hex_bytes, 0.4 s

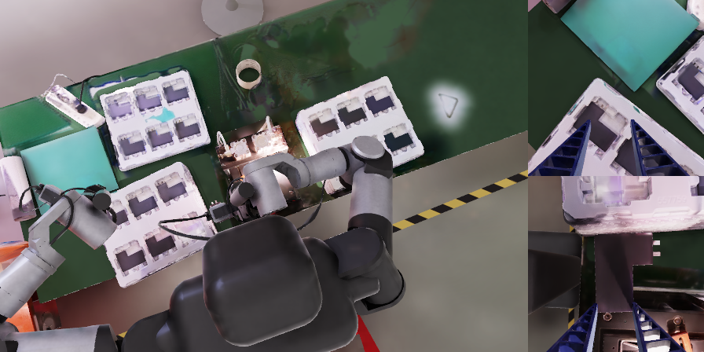R -80 1038 64, -34 93 -15, -40 0 91, 38. L -485 969 72, -43 88 20, 43 0 90, 44. Camera 1176, 0 99 15, 100 0 0

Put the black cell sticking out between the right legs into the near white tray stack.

A147EB8E58278077C2BEE800800800800800800943
